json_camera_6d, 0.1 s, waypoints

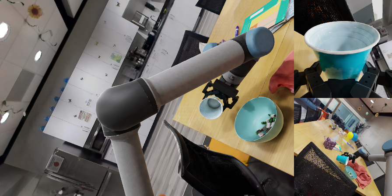R 298 30 824, -21 69 70, -80 -53 28, 75. Camera 568, -89 -41 -21
{"arm": {"position": [0.298, 0.030, 0.824], "rotation": [-0.565, 0.496, -0.659, -0.797, -0.533, 0.283], "gripper": 0.075}}

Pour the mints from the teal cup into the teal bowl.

{"arm": {"position": [0.298, 0.031, 0.849], "rotation": [-0.803, 0.348, -0.484, -0.567, -0.699, 0.437], "gripper": 0.075}}
